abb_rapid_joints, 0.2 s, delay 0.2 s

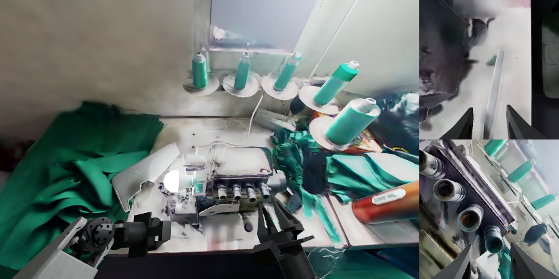R joints 12 -18 29 113 38 -20 -10, 515 -44 207, 98 21 -6, 18 -63 75, 37. L joints 7 48 -30 -94 -6 13 63, 468 235 33, 5 -55 -84, -100 -6 -2, 32. Camera 426 116 619, 56 -5 -83, -2 -100 4
T_ROB_R: MoveAbsJ [12.4,-18.2,29.2,113.3,37.8,-20.4,-9.6], vmax, fine, tool0;
T_ROB_R: g_MoveTo 37.2;
T_ROB_L: MoveAbsJ [6.8,47.7,-30.3,-93.6,-5.8,13.2,62.9], vmax, fine, tool0;
T_ROB_L: g_MoveTo 32.0;

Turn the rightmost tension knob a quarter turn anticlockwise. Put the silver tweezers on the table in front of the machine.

T_ROB_R: MoveAbsJ [10.2,-17.6,28.7,110.9,36.8,-19.6,-9.0], vmax, fine, tool0;
T_ROB_R: g_MoveTo 13.6;
T_ROB_L: MoveAbsJ [5.6,45.9,-30.4,-91.5,-5.6,11.7,61.3], vmax, fine, tool0;
T_ROB_L: g_MoveTo 32.3;
